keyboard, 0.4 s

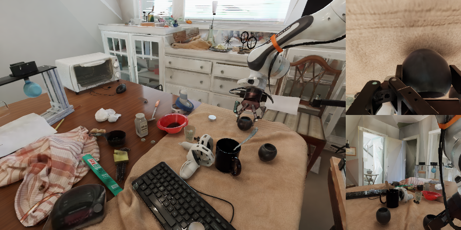R 344 474 719, -31 79 -54, 85 -3 -53, 67. Camera 503, 0 51 86, 100 0 0

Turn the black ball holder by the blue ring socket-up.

> d9 w5 z21
